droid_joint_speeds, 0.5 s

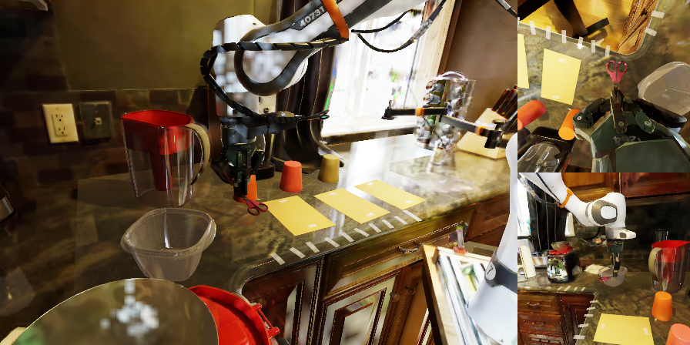R joints 9 8 -5 -116 1 123 29, 566 40 129, -6 2 -100, 45 89 -1, 8. Camera 326 593 416, 31 -87 -37, -94 -35 4

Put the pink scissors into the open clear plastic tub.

[0.21, 0.42, 0.03, 0.62, -0.01, -0.12, 0.59, 1.00]
